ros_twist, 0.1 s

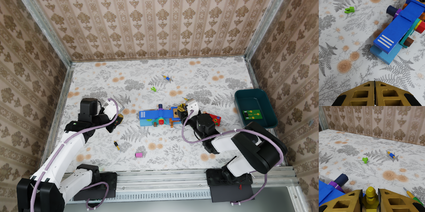R 311 -108 134, 86 47 -18, 48 -88 -1, 18. L 261 179 150, 49 -56 -67, -75 -67 0, 0. Camera -138 -9 939, 49 1 -87, -3 -100 -2

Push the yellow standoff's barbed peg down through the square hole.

right_twist: {linear: {x: 0.000, y: 0.007, z: 0.008}, angular: {x: 0.02, y: -0.04, z: 0.00}}
right_gripper: {position: 0.005}
left_twist: {linear: {x: 0.000, y: 0.000, z: 0.000}, angular: {x: 0.00, y: 0.00, z: 0.00}}
left_gripper: {position: 0.000}
